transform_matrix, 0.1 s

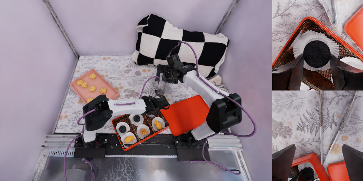R 364 -148 164, 56 21 -80, 0 -97 -25, 89. L 200 -77 59, 50 -20 -84, -43 -90 -4, 45. Camera -122 12 857, 51 2 -86, 1 -100 -2
right matrix: 0.828 0.004 0.560 0.364 -0.138 -0.968 0.210 -0.148 0.543 -0.251 -0.801 0.164; gripper: 0.089
left matrix: 0.748 -0.430 0.505 0.200 -0.381 -0.902 -0.204 -0.077 0.543 -0.040 -0.839 0.059; gripper: 0.045

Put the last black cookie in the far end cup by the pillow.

right matrix: 0.828 0.003 0.561 0.364 -0.138 -0.968 0.210 -0.148 0.544 -0.251 -0.800 0.164
left matrix: 0.749 -0.438 0.496 0.196 -0.402 -0.897 -0.186 -0.073 0.527 -0.060 -0.848 0.036; gripper: 0.029
